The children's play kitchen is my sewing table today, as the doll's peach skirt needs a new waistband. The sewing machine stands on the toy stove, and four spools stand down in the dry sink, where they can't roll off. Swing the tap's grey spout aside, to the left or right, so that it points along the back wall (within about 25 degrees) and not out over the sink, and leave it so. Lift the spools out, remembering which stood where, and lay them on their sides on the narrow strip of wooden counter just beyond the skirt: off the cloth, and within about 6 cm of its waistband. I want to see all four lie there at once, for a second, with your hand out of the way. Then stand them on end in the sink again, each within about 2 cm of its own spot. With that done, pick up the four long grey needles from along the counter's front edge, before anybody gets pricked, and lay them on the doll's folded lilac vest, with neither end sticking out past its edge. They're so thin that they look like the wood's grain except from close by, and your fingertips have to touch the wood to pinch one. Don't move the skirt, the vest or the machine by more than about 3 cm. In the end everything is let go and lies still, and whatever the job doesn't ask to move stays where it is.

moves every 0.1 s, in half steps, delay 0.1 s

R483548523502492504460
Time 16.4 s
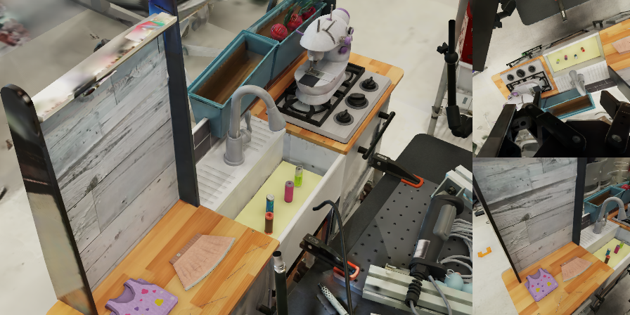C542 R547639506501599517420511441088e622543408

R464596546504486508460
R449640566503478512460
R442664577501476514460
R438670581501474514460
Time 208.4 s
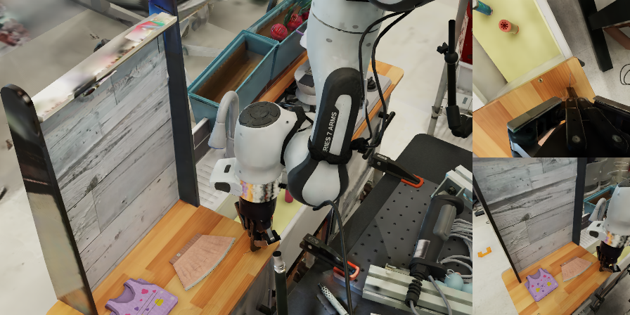C542 R508761465500600500551500414000e561598456

R466402460500488500499
R441420429502478498499
R424444410502468496499
R413468398504462496499
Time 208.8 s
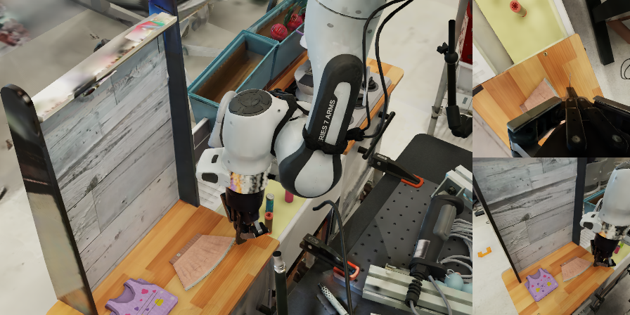C542 R499751460496600501556503417000e561592453

R401486397506460496499
R391494404506460496499
R384502408506460498499
R380508412506460498499
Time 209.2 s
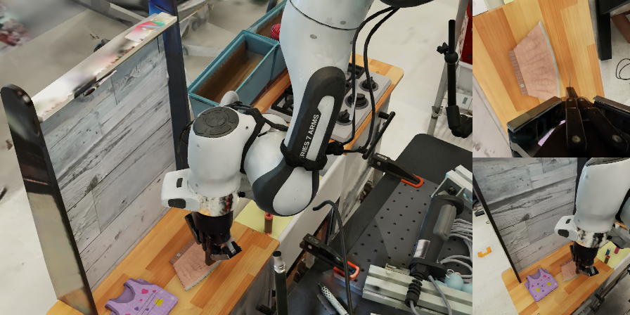C542 R484747443495600503569506428000e555592444

R380512414506460498499
R390522422504462498499
R399532433504466498499
R434538461502476498499
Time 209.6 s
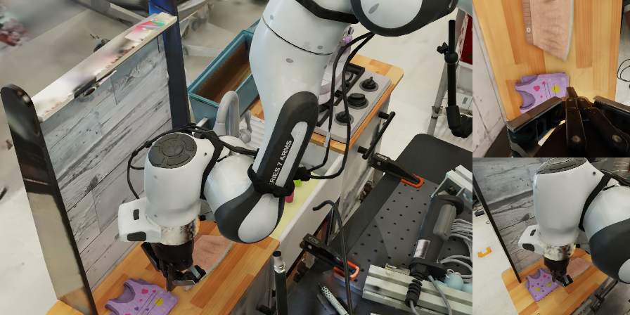C542 R468747429492600504581509442000e549598437

R461540484500486498499
R482538501500492496499
R492532510500494496499
R494526510500494496499
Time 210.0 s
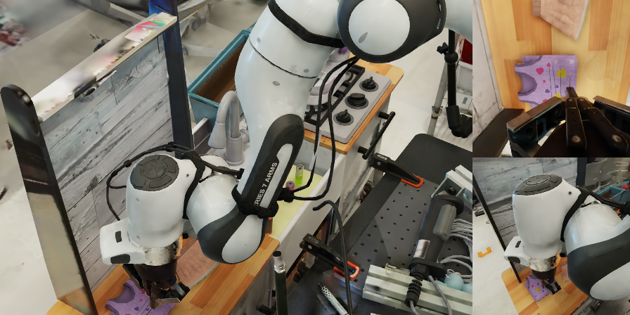C542 R462752424491600504584510447000e546605435

R494522510500494496499
R494518510500496496499
R496516510
R496510508500496496499
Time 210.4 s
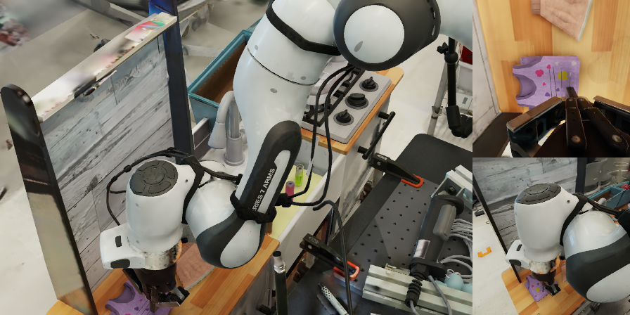C542 R461755424491600504584510447000e545608435

R498506508500494496499
R498504508500494496499
R498502508500494496499
R498502506
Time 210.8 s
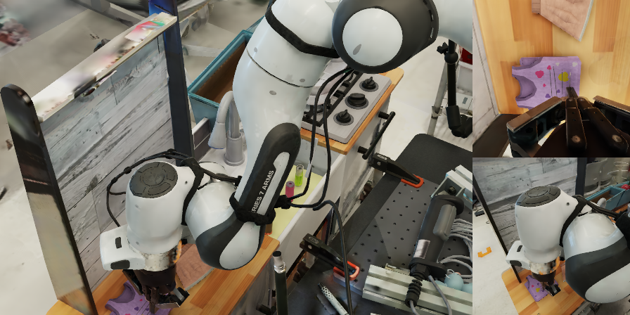C542 R461756424491600504585509448000e545609435

R498502506
hold
hold
R502500494
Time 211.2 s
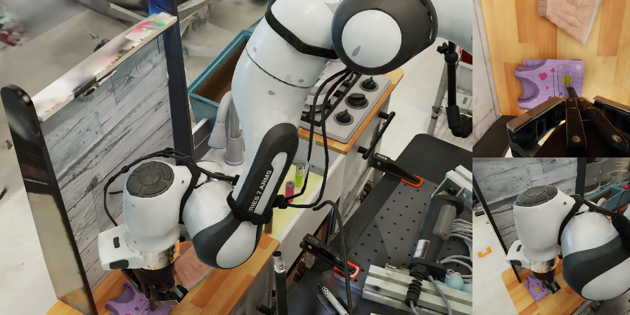C542 R461756426493600505586509450000e545609435

R502500494
R502498494
R502498496
hold
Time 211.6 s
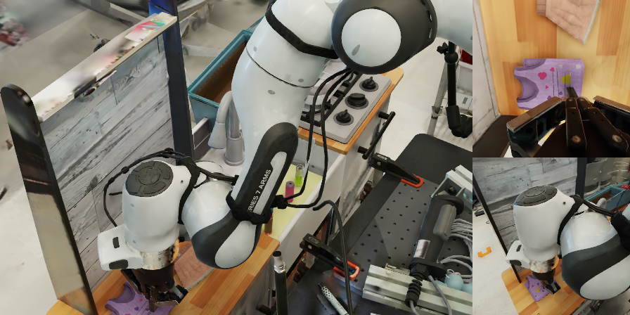C542 R461756425493600504586508450000e545610436

hold
hold
hold
R502500500502500500534
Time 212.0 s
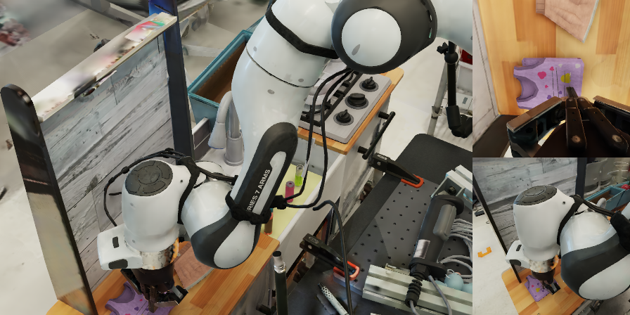C542 R461756425493600504586508449000e545610436

R502500500502500500534
R502500500502500500532
R502500500502500500523
R502500500502500500514
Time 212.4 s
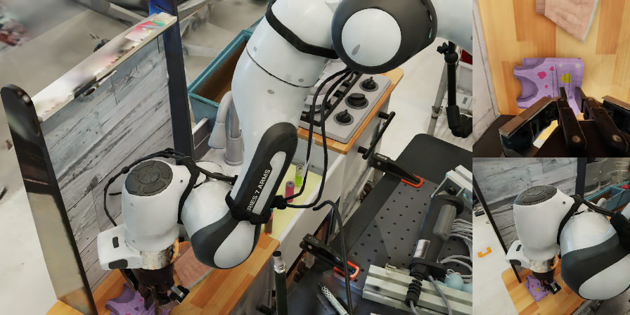C542 R461756425493600504586508449025e545610436

R502500500502500500505
hold
hold
hold
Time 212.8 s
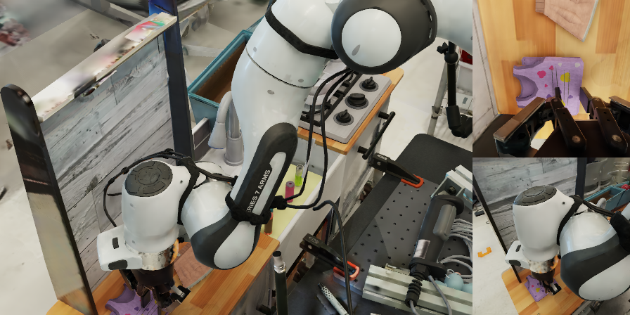C542 R461756425493600504586508449035e545610436

R502498504
hold
hold
hold
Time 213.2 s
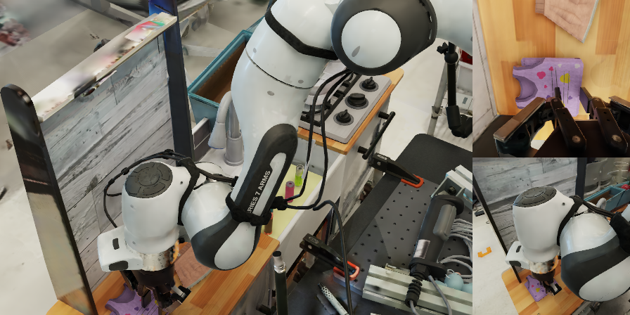C542 R461757425493600504586508450035e545609435

R500476498
R500456498
R501426486
R503400472
R508380454
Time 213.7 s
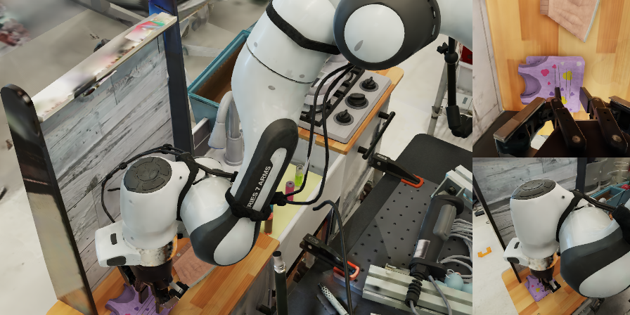C542 R460752425492600505586510450035e546606435

R513370445
R518400457
R521438475
R522472491
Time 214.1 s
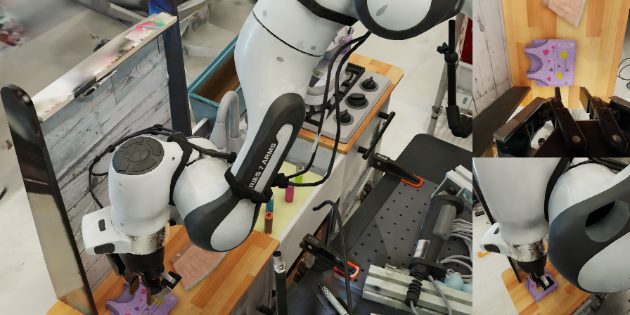C542 R458736418491599506586510450035e548595433

R518492497
R514498497
R508498498
R504494500
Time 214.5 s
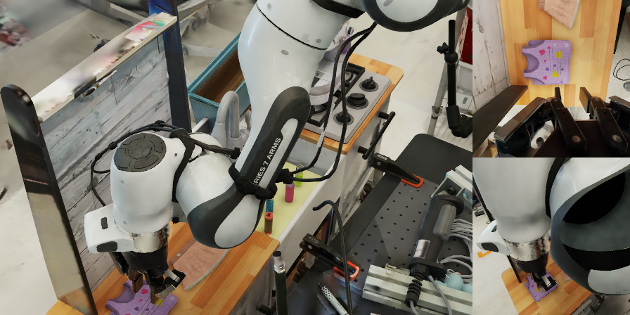C542 R460735418493600506586509450035e550592432

R502494498
R500494498
R500494496
R500496498
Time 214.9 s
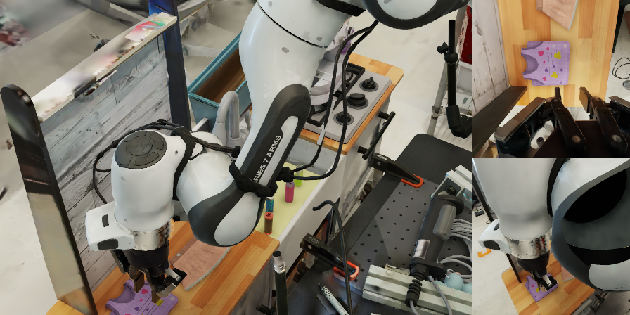C542 R461735418493600505585509449035e550592433

hold
hold
hold
hold
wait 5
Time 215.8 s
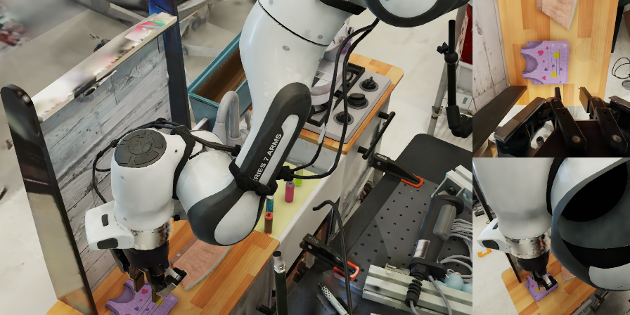C542 R461734418493600505586508449035e550592433

hold
hold
hold
hold
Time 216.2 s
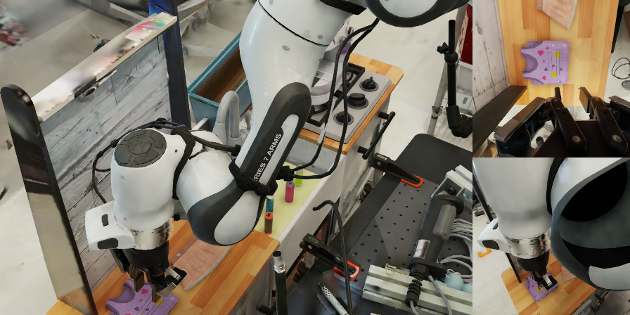C542 R461734418493600505586508449035e550592433

hold
hold
hold
hold
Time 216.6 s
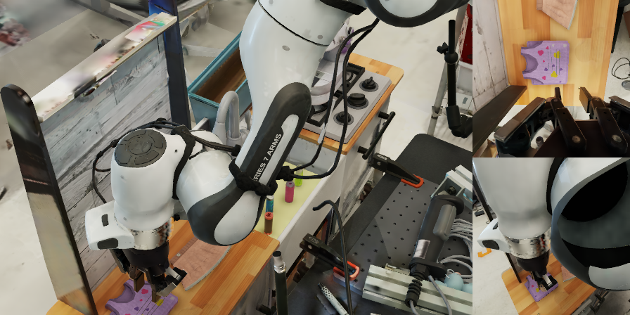C542 R461734418493600505586508449035e550592433

done
